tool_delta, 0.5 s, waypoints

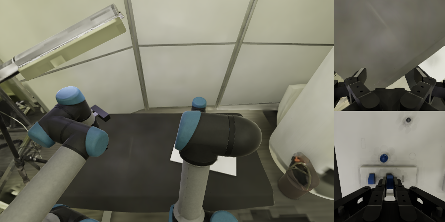R 160 925 670, 0 100 0, 96 0 -26, 11. L -317 650 429, 2 100 2, 78 0 -62, 85. Camera 970, -2 72 69, 100 2 0

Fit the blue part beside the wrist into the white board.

R500500507500500500489 L500500500
